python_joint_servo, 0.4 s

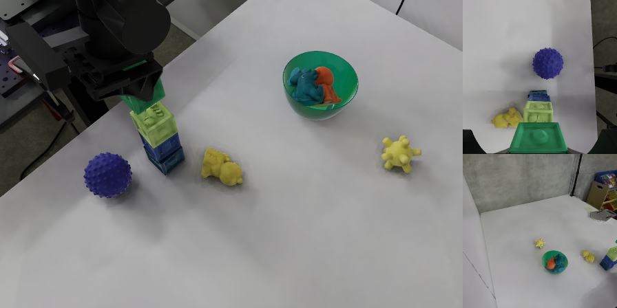R joints -9 121 108 -75 14 87, 411 -63 238, 0 -24 -97, -99 10 -3, 46. Camera 752 -237 701, -31 34 -89, 75 66 0
arm.servo_j([-0.154, 2.110, 1.880, -1.302, 0.245, 1.517])
arm.gripper.move(0.046)

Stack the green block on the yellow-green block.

arm.servo_j([-0.151, 2.170, 1.830, -1.249, 0.261, 1.563])
arm.gripper.move(0.041)
